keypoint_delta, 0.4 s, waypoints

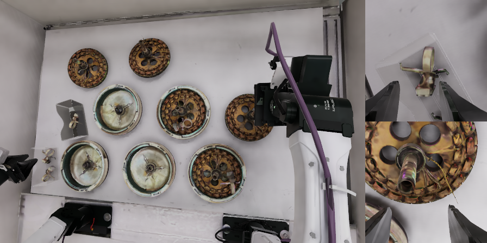R 120 568 66, -15 95 26, 99 15 3, 49. L -675 592 -70, 17 72 67, 92 13 -37, 34. Camera 698, -19 98 9, 98 19 0

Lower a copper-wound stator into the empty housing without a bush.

R485494499501497515511496512 L500500500496499502504501498
